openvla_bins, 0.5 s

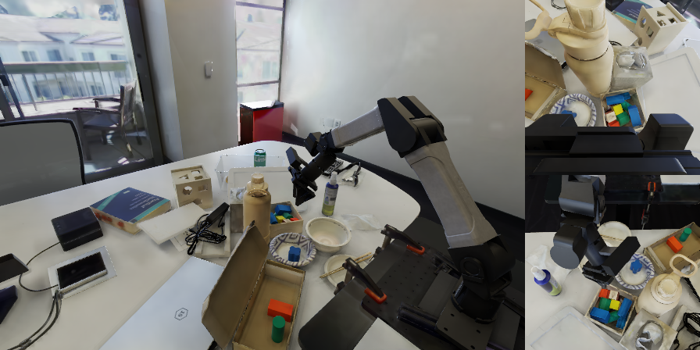R 123 85 893, -65 66 36, -7 -53 84, 44. Camera 637, 3 -88 -47

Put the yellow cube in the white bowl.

125 124 152 130 117 127 151
